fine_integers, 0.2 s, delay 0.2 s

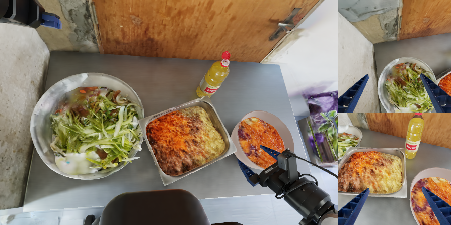R 240 -399 246, 73 34 -59, 42 -91 0, 101. L 536 228 479, 55 -7 -83, -14 -99 -1, 101. Camera 151 -2 886, 35 -17 -92, -6 -99 16
24032,-39930,24573,-25824,-5753,-13028,10100,53573,22836,47897,29701,-2122,8939,10100

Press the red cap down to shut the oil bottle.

26241,-41016,24626,-25079,-5552,-13776,10100,53573,22836,47897,29701,-2122,8939,10100
